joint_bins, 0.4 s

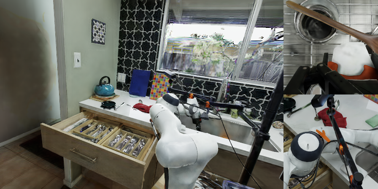R joints -32 81 -70 -78 55 117 -115, 730 87 119, 11 -40 -91, -96 -28 1, 73. Camera -484 -111 747, 77 57 -28, 62 -78 11

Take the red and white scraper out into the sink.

113 131 143 136 136 134 123 98
